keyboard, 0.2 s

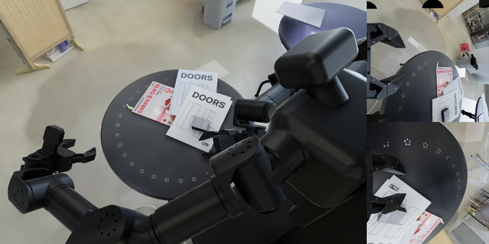R 84 955 536, -61 76 22, -19 -41 89, 56. L -367 842 474, 16 71 69, 93 13 -35, 76. Camera 981, 0 82 57, 100 0 0

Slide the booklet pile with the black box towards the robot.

R> x1 L> x1
